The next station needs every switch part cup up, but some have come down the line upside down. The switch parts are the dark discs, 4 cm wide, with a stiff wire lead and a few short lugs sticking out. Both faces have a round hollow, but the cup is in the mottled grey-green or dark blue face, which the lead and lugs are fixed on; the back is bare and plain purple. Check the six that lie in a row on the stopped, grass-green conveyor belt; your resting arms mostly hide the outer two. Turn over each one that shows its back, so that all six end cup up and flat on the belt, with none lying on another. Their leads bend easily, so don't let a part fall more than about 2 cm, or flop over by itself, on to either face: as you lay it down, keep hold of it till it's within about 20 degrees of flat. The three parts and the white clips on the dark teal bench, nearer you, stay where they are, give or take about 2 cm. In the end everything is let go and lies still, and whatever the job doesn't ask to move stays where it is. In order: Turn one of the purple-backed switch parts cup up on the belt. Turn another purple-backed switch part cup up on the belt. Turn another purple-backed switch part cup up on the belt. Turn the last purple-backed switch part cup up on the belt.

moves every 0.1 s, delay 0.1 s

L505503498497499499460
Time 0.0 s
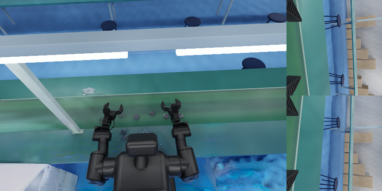C555 R549790443484526595599499516108e563787296 L433794439514526596599503485108e423790293

L509506496493499497460
L520507493487498494462e500499511
L525507491483496492478e505499519
L533506489480495492493
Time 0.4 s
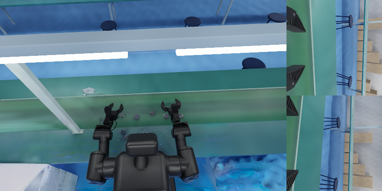C555 R549790443484526595599499516108e563787296 L437799436512540591599495489070e425790296

L535507489479494491500
L538504489479493491500e528494539
L534505489479491492500e509490539
L531511487476490493500
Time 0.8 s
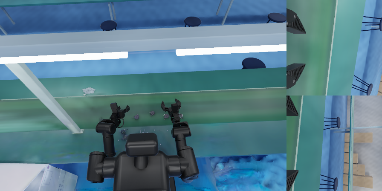C555 R549790443484526595599499516108e563787296 L451803431511563577598482502066e435789308

L537515484473489493500e499487537
L539518481470487493500e500486537
L541521479467486493500e499485535
L538525478465484495500e418456557
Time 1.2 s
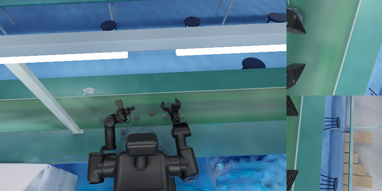C555 R549790443484526595599499516108e563787296 L462807427508580559595476520066e433784319

L533526479467485498500e402433570
L516537476465483503500e421421573
L504552472460479506500e456421569
L485552479464477510500e483433556
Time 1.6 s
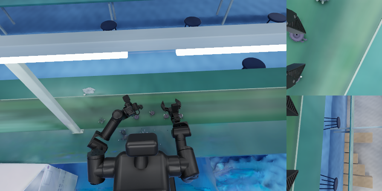C555 R549790443484526595599499516108e563787296 L481809422513594533589474537066e417771337

L478539491472480511500e504449542
L484518503487489508500
L498508503494495502500
L501505500497498500500
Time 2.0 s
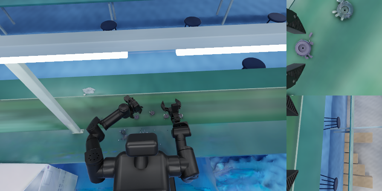C555 R549790443484526595599499516108e563787296 L477821418500600502580499560066e415754351

Le500493504
Le498493504
L497499502
hold
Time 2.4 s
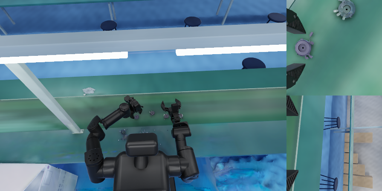C555 R549790443484526595599499516108e563787296 L477822418500600500579500561066e416753352

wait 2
L500504498500498500500
L502508496500496500500
L502512495499496501500
L502513496499497500500e500493504
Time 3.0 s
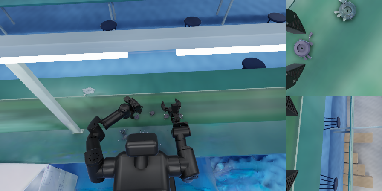C555 R549790443484526595599499516108e563787296 L477824418500600500577500564066e416753352

L502510498e497488506
L496506501
L499503500
hold
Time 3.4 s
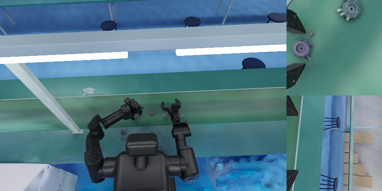C555 R549790443484526595599499516108e563787296 L477827417500600500576500565066e416751353

hold
hold
R500500500500500500460 L500501500500500501461
R500500500500500500460 L500501500500500501461
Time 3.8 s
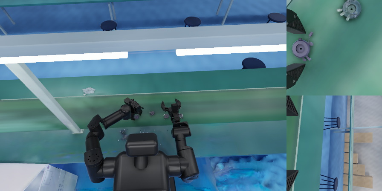C555 R549790443484526595599499516106e564787296 L477828417500600500576500566062e416751353

R500500500500500500462e517497501 L500500500500500500470
R500500500500500500477e522496502 L500499501500500500487e497487506
R500501500500499499493 L500499501500500500487e497484507
R498502499 L497499502501501501487
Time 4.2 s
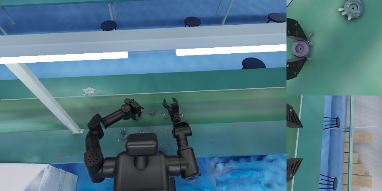C555 R549790443484526595599499516066e568786296 L478828417500600499575500566041e416749354

R495501497500498501500e520495500 L499493499500501498490
R491500494500495502500e527493499 L501486498500501496490
R484502489499489502500 L502477498500503488490e473484498
R478502485499484503500 L503472498501506481490e464484492
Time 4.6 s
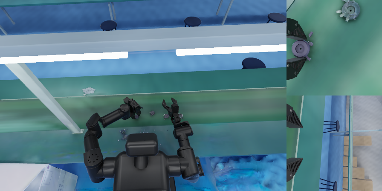C555 R545790442478525594597501522066e573784296 L478824416505600500577496564041e412747353

R475500482500481504500 L498469500503506479490
R475500481500481505500 L503470496503507476490
R474502479500480505500 L504473493502507475490
R474502479500480505500 L503475493502506476490e476509478
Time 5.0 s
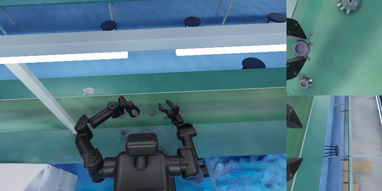C555 R533790434451522584587507549066e580782294 L479812416535594502578469555041e398744348

R474503479500480504500 L504477493503506476490e482514479
R472502479500480505500 L506478492504505474490
R472501480500479505500 L505479493504505474490
R472501481499479505500 L506480493504505475490
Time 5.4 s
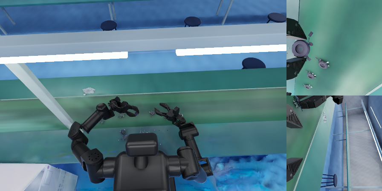C555 R520790424426518565567512573066e585780296 L480802413565576503568441544041e390749340

R473500483500480505500 L508483494504504475490e502515491
R473499484500480506500 L508483494505503474490e508518493
R474499486500480506500 L512484495505503473490
R476498489500480506500 L512485497506502474490
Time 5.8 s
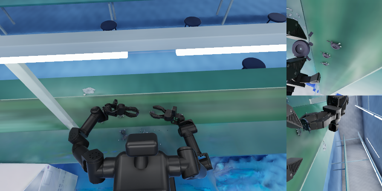C555 R507791415408511538539516590066e585779304 L482796410587550503546417532041e391755337

R478498492500480506500 L514486499506501474490
R479498495500481506500 L513486500506501474490
R484497500500485505500 L513486502505501477490
R488497503500488504500 L512484505505500480490
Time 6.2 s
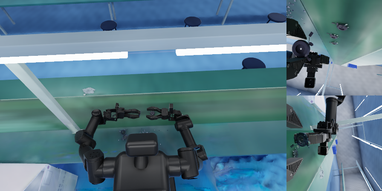C555 R497791409400503509509518598066e580778317 L487795407598519502518404522041e400761338

R493498505500493503500 L510484507504499486490
R495498506500496502500 L509484507503499490490
R500499505 L506486506502500494490
R503498506 L505488505501500496490e498493506
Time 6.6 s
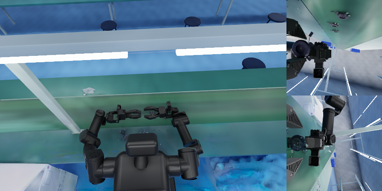C555 R493791409400500496496518598066e575776326 L490794408600503503503402519041e406762341

R505499505 L504487504501500497490e496493504
R505499504 L502491503
R505499504 L502489504
R504499503 L502489505
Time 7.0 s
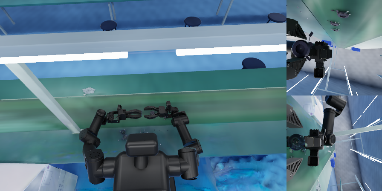C555 R493790410400499496496518598066e575776326 L490793408600502503502402518041e406761342

R502500502 L502493503
L501497501
L500497501
L500498501
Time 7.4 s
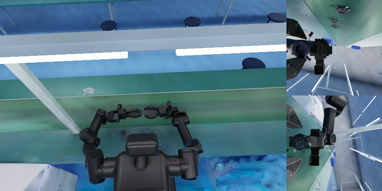C555 R494790410400499497497518598066e575776326 L491791409600501503500402518041e406761342

hold
hold
hold
R495501500
R490501500
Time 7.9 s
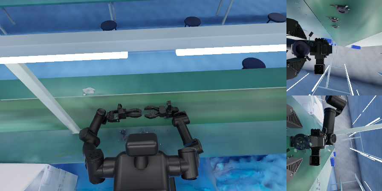C555 R494790410400499498497518598066e575776326 L491791409600500503500402518041e406760342

R487501499
R487501499
R490500499
R492500499
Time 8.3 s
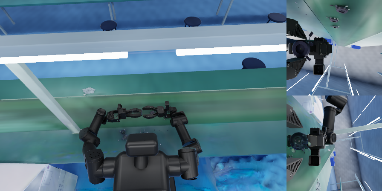C555 R490791410400499498498518598066e574776327 L491791409600500503500402518041e406760342

R496500499
R497500499
hold
hold
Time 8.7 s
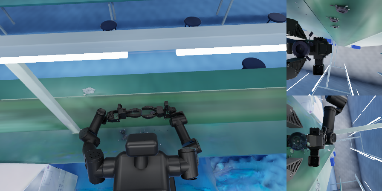C555 R488791410400499498498518598066e573776327 L491791409600500503500402518041e406760342

R499500500500500500462
R499500500500500500462
R499500500500500500470
R500500500500500500481
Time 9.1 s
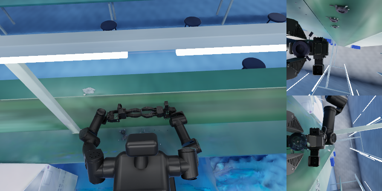C555 R488791410400499498497518598047e573776327 L491791409600500503500402518041e406760342

R500500500500500500481
R500500500500500500481
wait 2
L500500499500500500525
L500500500500500500525
L500500500500500500521
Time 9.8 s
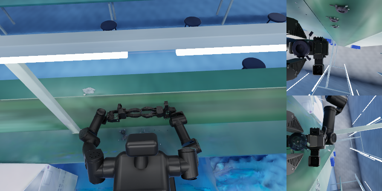C555 R488791410400499498497518598047e573776327 L491790409600500503500402518050e406760342

L500502500500500500509
R508500501500500498490 L496501499
R515501502499500495490 L493500500e492493501
R525503505498500488490 L486499501500498501500e485494496
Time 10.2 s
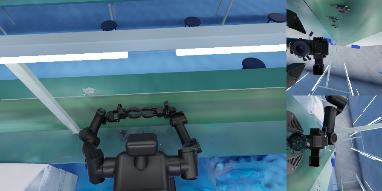C555 R489791410400501497497519598047e575775327 L490790409600499503499402518065e405760342

R529504509497501482490 L482501502501496502500
R533505513498501477490 L477500505500492500500
R533507515497501476490 L475498507500490500500
R534508519497501475490 L475498508500490500500
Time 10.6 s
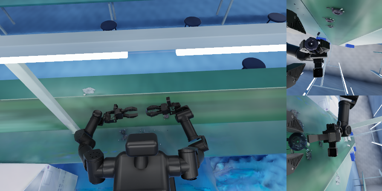C555 R501794414404527498505524597047e584769330 L482790411599501512499402517065e398760338

R533510521497502475490 L479496507500490499500
R532511523498502476490 L484497505500492500500
R532512523498502476490 L486499503500494500500
R531515524497503476490 L490498503500496500500
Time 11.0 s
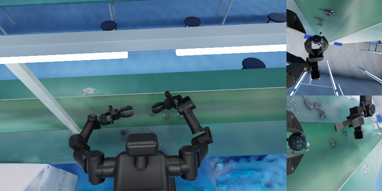C555 R515800422419559498516525595047e589759339 L474788414597501524496401517065e391761330

R529515525497504476490 L493500502
R527517524497504476490 L497500501
R524517524498503476490
R521519522499504476490
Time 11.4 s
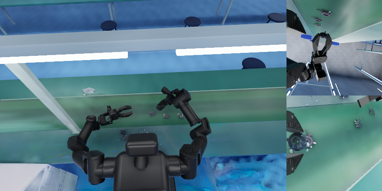C555 R527808432444583499530521593047e585749350 L472788415596501527496402517065e389761328

R519519520499504475490
R516520516499505475490
R513520514499505476490
R509518509499504479490
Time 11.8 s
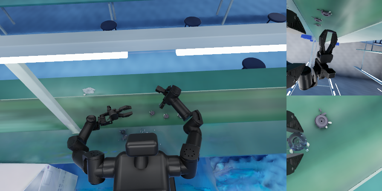C555 R535816439476597501542510590047e572743358 L472788415596501527496402517065e389761328

R506515506500503482490
R504511503500502488490
R502509501500502492490
R503504501500501495490
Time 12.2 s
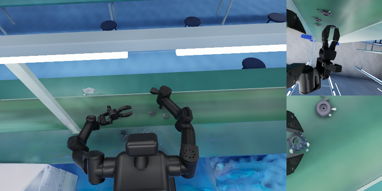C555 R537822441497600501547501588047e559741362 L472788415596501527496402517065e389761328

hold
hold
hold
hold
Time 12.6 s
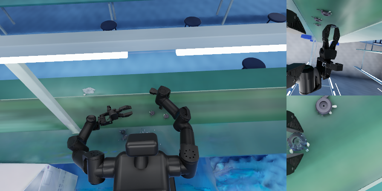C555 R537823441500600501548500588047e557740363 L472788415596501527496402517065e389761328

R500506500
R500511500
R499513499
R499512498
R498509498
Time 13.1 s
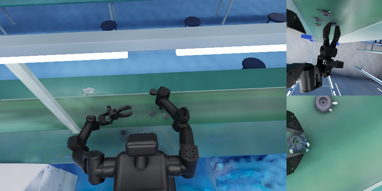C555 R538826442501600501547499588047e555741362 L472788415596501527496402517065e389761328

R498507499
R498504499
R499502499
hold
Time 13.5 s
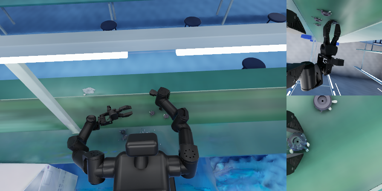C555 R538828442501600501547499588047e554742362 L472788415596501527496402517065e389761328

hold
hold
R499500499500501501519
R499500500500501501519
R500500500500500500517
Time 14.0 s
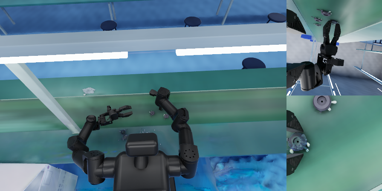C555 R537828442500600501548499588053e554742362 L472788415596501527496402517065e389761328

R501500500500500500507
R499491499
R498481499
R490471495501492500500
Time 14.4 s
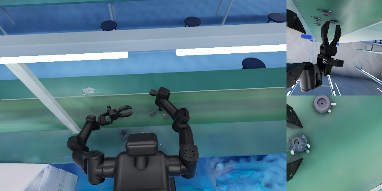C555 R537826441499600500548500588065e556742362 L472788415596501527496402517065e389761328

R482464491501483500500
R473473484501477499500
R467482481501475499500
R463497478500474500500
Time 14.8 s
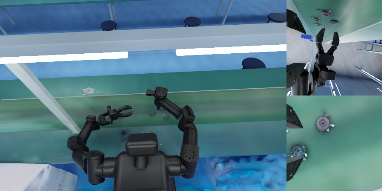C555 R528815436499600500526500597065e564740362 L472788415596501527496402517065e389761328

R466505480501475500500
R476513483500478499500
R484516487500481499500e504500499
R494514494500488499500e504499500
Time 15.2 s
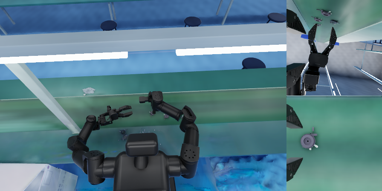C555 R515817428499600500492500600065e567741361 L472788415596501527496402517065e389761328

R499509498500492499500
R501505501500496500500
R502502500
R502501500
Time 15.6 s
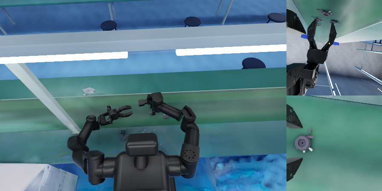C555 R513820427499600500482499598065e567741361 L472788415596501527496402517065e389761328

hold
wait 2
R500508500
R501515500
R500517499
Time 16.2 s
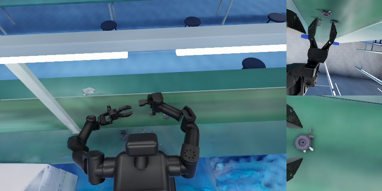C555 R514822428499600501482499598065e567741361 L472788415596501527496402517065e389761328

R500515499
R499511499
R499508499
R499504499
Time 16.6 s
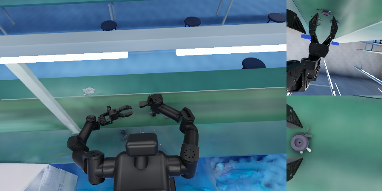C555 R514827428499600500482499598065e566743360 L472788415596501527496402517065e389761328

R500502499
hold
hold
R499501499500500500462
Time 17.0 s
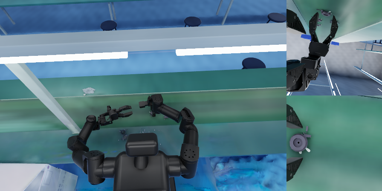C555 R514828428499600500482500598065e566744360 L472788415596501527496402517065e389761328

R499501499500500500462
R500500500500500500470
R500500500500500500488
R500500500500500500488
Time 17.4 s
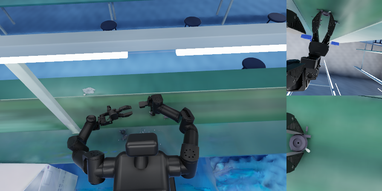C555 R514828428499600500482500598041e566744360 L472788415596501527496402517065e389761328

R500500500500500500488
R499492500500500502490 L502500498
R499484499500501503490 L504500497501501500500
R499474500500502511490 L509501494502504500500
R497469499500503518490 L513502492502506500500
R499467497500504522490 L518501490503508500500
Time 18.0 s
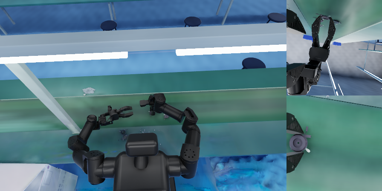C555 R512821426488599499483499599041e572743358 L474788413597500523497401515065e390761329

R495468493499504524490 L520502487504509501500
R494470492498504524490 L520501489504509501500
R493472491498504524490 L519501491503509500500
R492475489498504525490 L515500495503507500500
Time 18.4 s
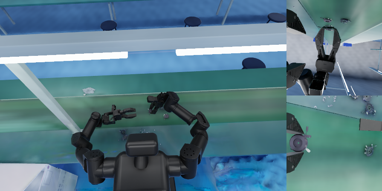C555 R509809423456590499489496599041e586746351 L481789409599500511499400510065e395761334

R492477488498504525490 L513500498502505500500
R491481487497503524490 L508500499501503500500
R490482486497503524490 L507501499501503500500
R489485487496503524490 L503501499
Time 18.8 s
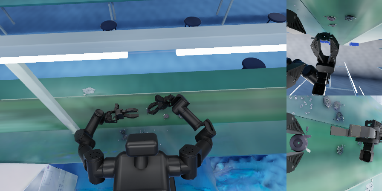C555 R504799418427568498494497600041e594752342 L486789408600500504500400507065e399759339

R489488488496503524490 L502500500
R487490489495503524490
R485492489495502524490
R484494491495502524490 L501501499e496496501
